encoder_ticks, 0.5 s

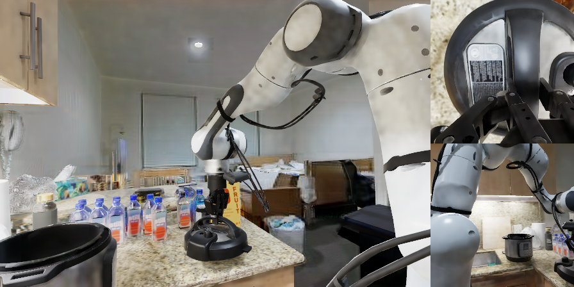R joints -5 11 -9 -119 6 129 -29, 559 -131 133, 0 1 -100, -22 98 1, 30. Camera 33 418 396, 70 -72 1, -72 -70 -2
1995,2168,1942,696,2112,3518,1718,30

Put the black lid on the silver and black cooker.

1995,2160,1941,689,2102,3520,1730,0
